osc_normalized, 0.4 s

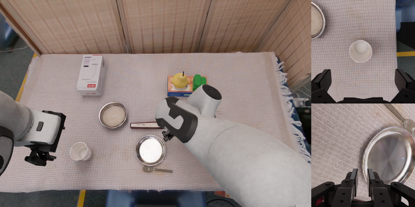R 440 -93 67, -24 35 -90, -51 74 43, 14. L 334 254 303, 1 0 -100, -100 0 -1, 85. Camera 238 -72 873, 41 6 -91, 9 -100 -2

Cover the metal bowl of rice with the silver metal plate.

[-0.054, 0.070, -0.159, 0.000, 0.000, 0.000, 0.68, 0.000, 0.000, 0.000, 0.000, 0.000, 0.000, -1.00]
